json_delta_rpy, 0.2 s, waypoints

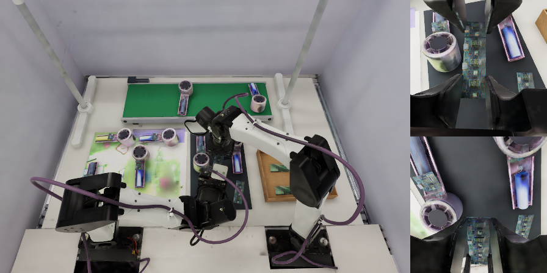R 273 -48 92, 30 -7 -95, -22 -98 1, 27. L 184 -29 88, 93 -19 -30, -20 -98 0, 28. Camera -113 9 851, 52 0 -86, 2 -100 2

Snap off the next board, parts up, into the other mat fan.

{"right": {"position": {"x": 2.2, "y": -0.2, "z": 2.5}, "rotation": {"roll": 2.8, "pitch": 12.4, "yaw": 1.8}, "grip": 0.00}, "left": {"position": {"x": 0.5, "y": 0.1, "z": 0.0}, "rotation": {"roll": -0.2, "pitch": 0.0, "yaw": 0.1}, "grip": 0.00}}
